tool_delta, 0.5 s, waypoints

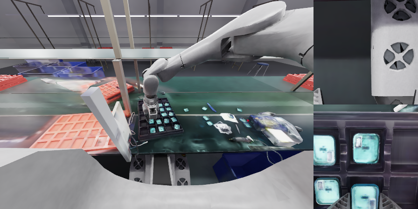R -40 492 429, -3 99 14, -98 -1 -19, 35. L -264 806 54, 0 93 37, 100 0 -1, 118. Base. Camera 564, 0 63 78, 100 0 0

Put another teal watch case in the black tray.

R499500503500500501513 L500500500 B500500500
